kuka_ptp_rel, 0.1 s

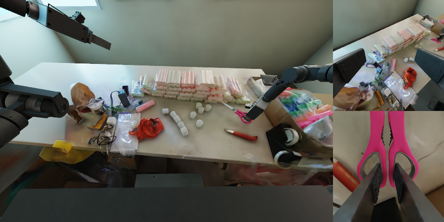R joints 5 49 129 59 -57 53 -36, 520 -492 51, 0 0 -100, 66 -75 0, 18. L joints -166 -87 106 -94 -44 112 -6, 618 256 450, 58 -49 -65, -65 -76 0, 86. Torso joints 496. Base. Head 0 52. Camera 150 1 613, 61 1 -79, -1 -100 -2

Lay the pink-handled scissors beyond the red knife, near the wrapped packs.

R: PTP_REL {A1 -0.45, A2 0.06, A3 0.02, A4 -0.14, A5 0.00, A6 -0.40, A7 0.00}
R: GRIP(11.6)
